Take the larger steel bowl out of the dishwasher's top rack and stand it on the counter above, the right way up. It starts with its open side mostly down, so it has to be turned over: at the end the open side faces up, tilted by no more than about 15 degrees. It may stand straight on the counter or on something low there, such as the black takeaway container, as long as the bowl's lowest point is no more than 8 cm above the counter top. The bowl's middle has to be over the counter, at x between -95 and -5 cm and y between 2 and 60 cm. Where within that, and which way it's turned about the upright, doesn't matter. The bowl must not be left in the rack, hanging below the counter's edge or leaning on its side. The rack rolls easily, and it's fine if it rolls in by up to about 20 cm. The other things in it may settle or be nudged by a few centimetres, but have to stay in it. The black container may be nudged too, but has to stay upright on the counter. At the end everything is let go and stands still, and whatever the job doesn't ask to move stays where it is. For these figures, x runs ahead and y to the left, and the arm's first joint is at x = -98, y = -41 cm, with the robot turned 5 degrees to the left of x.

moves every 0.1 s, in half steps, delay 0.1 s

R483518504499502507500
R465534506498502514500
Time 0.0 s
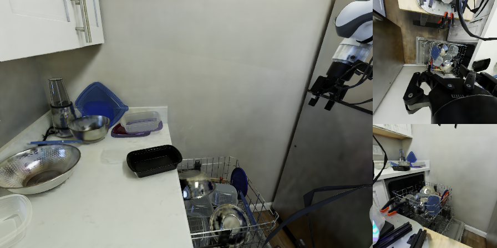C525 R626561418474597496408475470088e627489301

R445554511497506521500
R434568517496508526500
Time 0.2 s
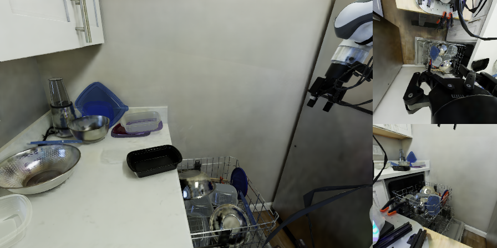C525 R623564418470595495409470471088e627489302

R430576519496508529500
R447560515499506523500
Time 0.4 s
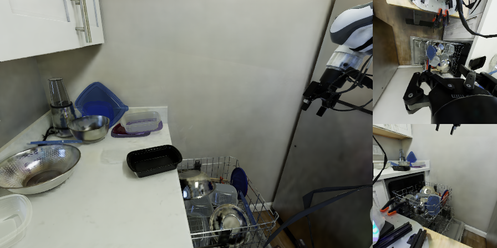C525 R618569419464593494410464474088e627489304

R449560516499506523500
R446560516500508524500
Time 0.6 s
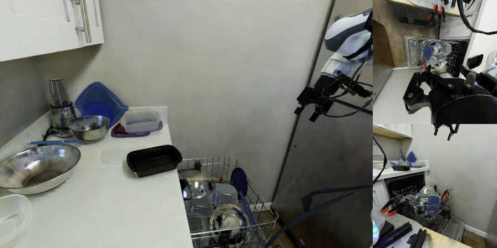C525 R614574419460591493412459476088e627489307

R439568518499510526500
R451556516500508521500
